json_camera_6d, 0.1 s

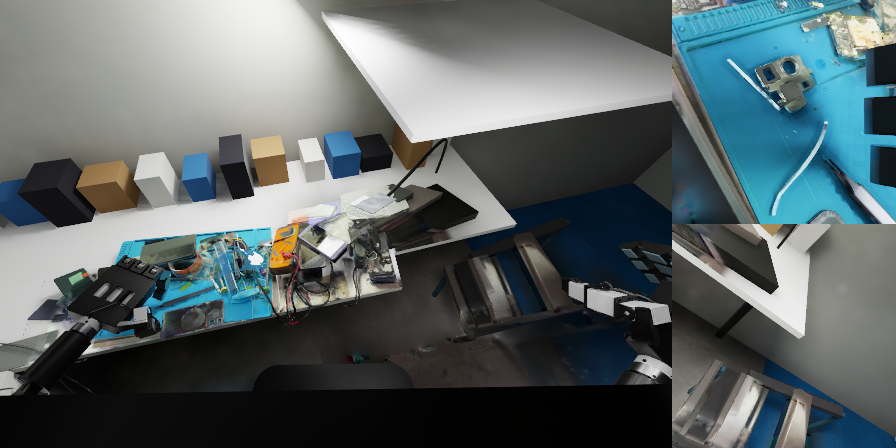R 487 108 548, -22 0 98, -97 8 -21, 114, tips -112 -40 144, -161 -174 131, -136 -196 131, -110 -215 123. L -469 227 740, -27 70 66, -44 -70 57, 68, tips -113 57 136, -126 134 136, -101 153 136, -75 171 130. Base. Camera 760, 1 -63 -78
{"right": {"position": [0.487, 0.108, 0.548], "rotation": [0.079, 0.997, 0.020, -0.973, 0.081, -0.215], "gripper": 0.114, "thumb": [-0.112, -0.040, 0.144], "index": [-0.161, -0.174, 0.131], "middle": [-0.136, -0.196, 0.131], "ring": [-0.110, -0.215, 0.123]}, "left": {"position": [-0.469, 0.227, 0.740], "rotation": [-0.855, 0.135, -0.500, -0.441, -0.697, 0.565], "gripper": 0.068, "thumb": [-0.113, 0.057, 0.136], "index": [-0.126, 0.134, 0.136], "middle": [-0.101, 0.153, 0.136], "ring": [-0.075, 0.171, 0.130]}, "base": [0.000, 0.000, 0.000]}

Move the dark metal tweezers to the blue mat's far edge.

{"right": {"position": [0.487, 0.108, 0.548], "rotation": [0.079, 0.997, 0.019, -0.973, 0.082, -0.214], "gripper": 0.114, "thumb": [-0.112, -0.040, 0.144], "index": [-0.161, -0.173, 0.131], "middle": [-0.136, -0.195, 0.131], "ring": [-0.109, -0.214, 0.123]}, "left": {"position": [-0.465, 0.215, 0.755], "rotation": [-0.893, 0.171, -0.416, -0.410, -0.691, 0.595], "gripper": 0.045, "thumb": [-0.113, 0.063, 0.133], "index": [-0.112, 0.118, 0.134], "middle": [-0.087, 0.136, 0.133], "ring": [-0.063, 0.154, 0.127]}, "base": [0.000, 0.000, 0.000]}
